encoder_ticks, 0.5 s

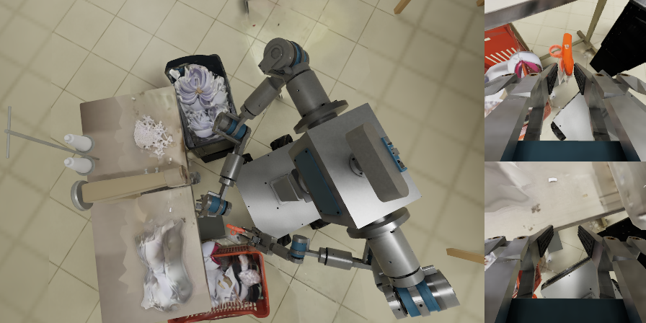R joints 141 -99 -143 -51 8 84 78, 516 -123 55, 41 -21 -89, -52 -85 -3, 46. L joints -65 -92 127 -102 7 43 12, 364 96 7, 46 -46 -76, -69 -72 2, 30. Torso joints 126. Base. Camera 306 -40 1394, -7 -14 -99, -90 43 0
3652,917,424,1473,2134,3003,2936,46,1306,1001,3493,883,2129,2542,2186,30,126,0,0,2048

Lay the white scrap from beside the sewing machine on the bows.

3664,908,386,1509,2110,2955,2917,48,1297,998,3468,898,2133,2545,2172,0,126,0,0,2048
